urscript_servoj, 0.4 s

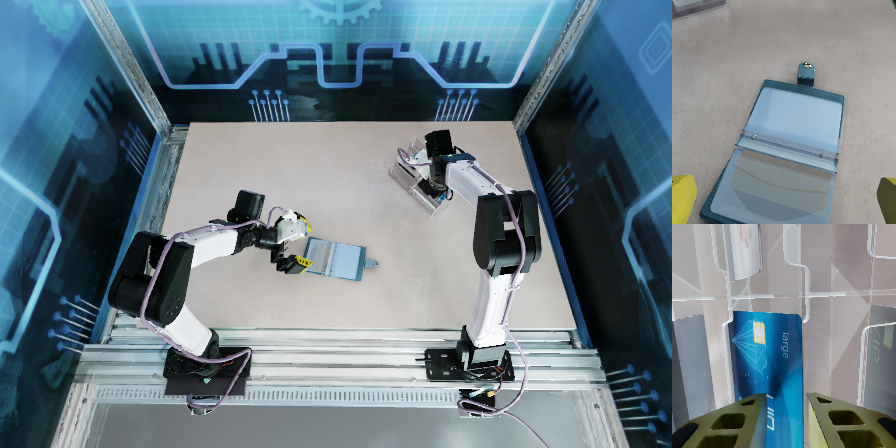R joints 8 115 83 -33 15 -37, 475 -280 70, 44 -19 -88, 56 -71 44, 19. L joints -18 93 42 -5 54 50, 273 78 87, 6 -86 -51, -100 -8 1, 93. Camera -159 -6 953, 50 1 -87, 1 -100 -1
servoj([0.1442, 2.0145, 1.4567, -0.5700, 0.2635, -0.6409]) # right
rq_move(202) # right
servoj([-0.3093, 1.6239, 0.7277, -0.0903, 0.9340, 0.8735]) # left
rq_move(2) # left

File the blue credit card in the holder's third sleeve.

servoj([0.1276, 2.0296, 1.5397, -0.7050, 0.1537, -0.6135]) # right
rq_move(203) # right
rq_move(1) # left
